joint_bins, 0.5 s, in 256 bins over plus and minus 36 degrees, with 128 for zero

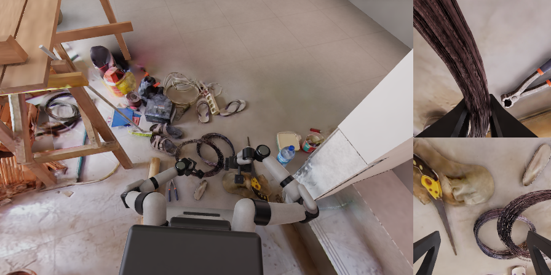R joints -35 67 -31 -125 -21 -51 -90, 360 -178 338, 1 1 -100, 4 100 1, 89. L joints -25 36 -54 -102 -54 20 -79, 426 100 118, 3 7 -100, -86 51 1, 19. Camera -107 -7 1415, 52 0 -85, 4 -100 3

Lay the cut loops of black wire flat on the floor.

128 128 128 128 128 128 128 253 119 200 147 64 172 152 121 0
